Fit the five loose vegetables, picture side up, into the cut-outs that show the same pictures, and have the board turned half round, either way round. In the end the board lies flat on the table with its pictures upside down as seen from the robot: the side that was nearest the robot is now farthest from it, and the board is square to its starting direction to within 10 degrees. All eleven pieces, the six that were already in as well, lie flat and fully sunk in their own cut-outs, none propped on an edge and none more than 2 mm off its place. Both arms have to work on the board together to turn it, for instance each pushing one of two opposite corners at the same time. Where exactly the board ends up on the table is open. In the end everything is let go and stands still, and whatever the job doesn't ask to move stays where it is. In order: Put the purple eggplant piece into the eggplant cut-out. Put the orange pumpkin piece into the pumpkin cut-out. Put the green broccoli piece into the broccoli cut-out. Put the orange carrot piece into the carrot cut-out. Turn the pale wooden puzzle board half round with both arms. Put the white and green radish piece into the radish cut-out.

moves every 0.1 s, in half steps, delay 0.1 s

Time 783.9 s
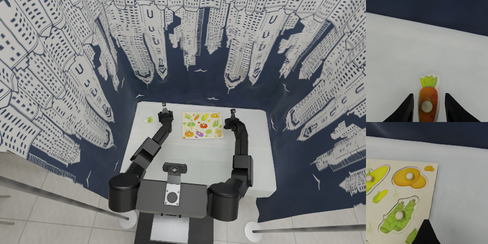C560 R582807432472567569596517522000e597778321 L474814450488569571599499517031e439779354

L500496502
L502496502
L502496502
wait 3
L500510498
L499518496
L497522493
L498520491
L500524490
L502528492
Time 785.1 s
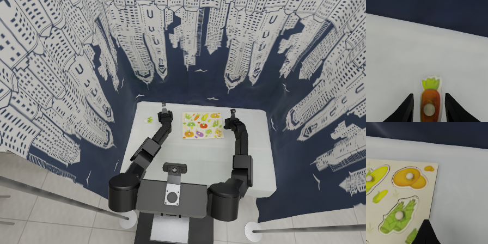C560 R582807432472567569596517522000e597778321 L473815451488568572598499517031e439779353

L502532490
L505532489
L509526488
L510520490
L510514492
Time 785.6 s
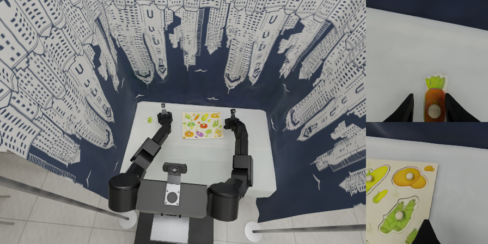C560 R582807432472567569596517522000e597778321 L472818450487568572598500518031e439780353

L510512492
L510512490
L510512490
L510510492
L505504497
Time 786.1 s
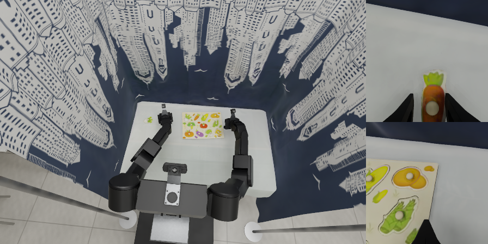C560 R582807432472567569596517522000e597778321 L473820450488569572598500517031e440780352

hold
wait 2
L500502500
L500504500
hold
hold
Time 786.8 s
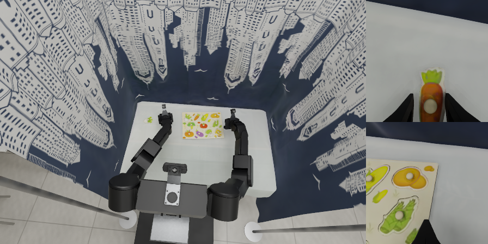C560 R582807432472567569596517522000e597778321 L473820449488569572598500517031e440780352

hold
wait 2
L500500500498500502476
L500500500498500502476
L500498502500500500484
L500498502500500500484
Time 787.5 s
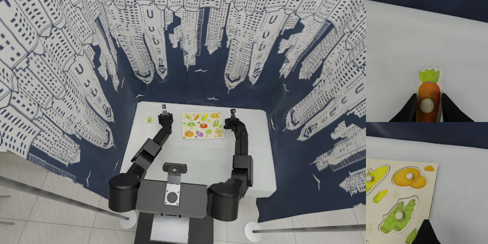C560 R582807432472567569596517522000e597778321 L473821449488569571598500517024e440780352

L500498500500500502484
L500498502
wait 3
L498502500500500500514
L498502500500500500509
L498500500500500500507
hold
hold
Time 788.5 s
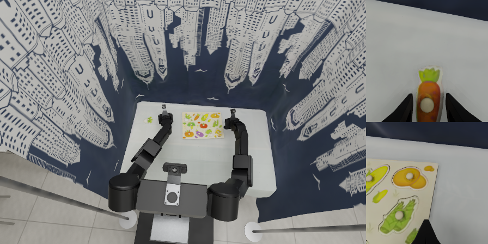C560 R582807432472567569596517522000e597778321 L473821449488569571598500517033e440780352

hold
L500494502
L500488502504500501500
L500480502506500501500
L500470502510500502500
L500470502504500499500
L506470501497502497500
L500478502
L496476509
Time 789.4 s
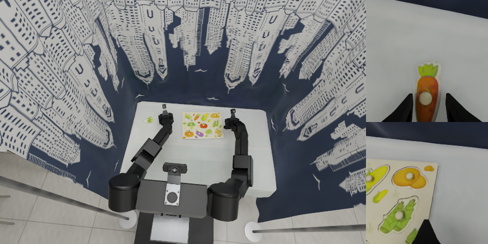C560 R582807432472567569596517522000e597778321 L474820448488572568598500518033e440780352

L493474513508502502500
L493474513508502502500
L491476512508500502500
L493476511506500501500
L496480509
L498484508
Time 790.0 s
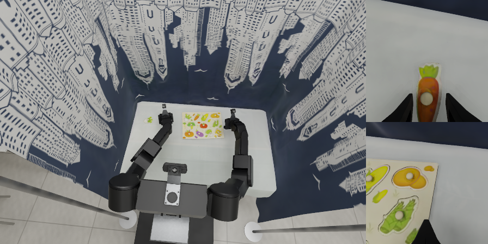C560 R582807432472567569596517522000e597778321 L474818448488571569598500518033e440780352

L499492504
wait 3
L498508500
L498514498
L497518495
L497526493
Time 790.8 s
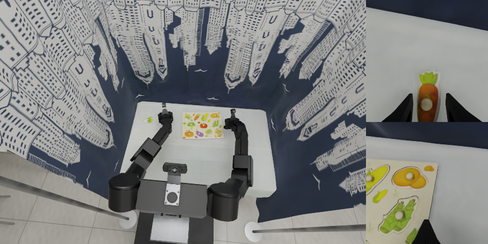C560 R582807432472567569596517522000e597778321 L474816449487569571598500517033e439780353

L500530492
L500536490
L501536488494498499500
L501532488492498498500
L503528488495498497500
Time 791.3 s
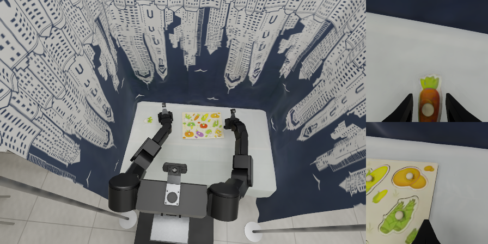C560 R582807432472567569596517522000e597778321 L473816450487567573599501517033e439780353

L503528486495498497500
L503528486493498496500
L504528484493500496500
L503524486494500499500
L505520489
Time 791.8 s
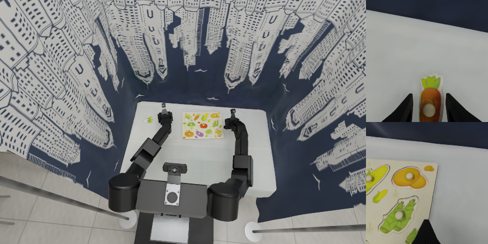C560 R582807432472567569596517522000e597778321 L473818450487568573599500517033e439780353

L506512493
L507504497
L504500499
hold
hold
